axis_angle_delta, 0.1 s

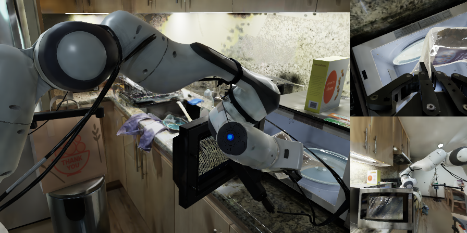R 767 127 154, 80 28 -52, -8 92 37, 7. Camera 213 -420 573, 31 88 -35, 94 -33 0

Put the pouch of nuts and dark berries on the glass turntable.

position: 8.6 1.2 -1.2; rotation: -0.10 -0.93 -0.36 4.1; gripper: 0.0
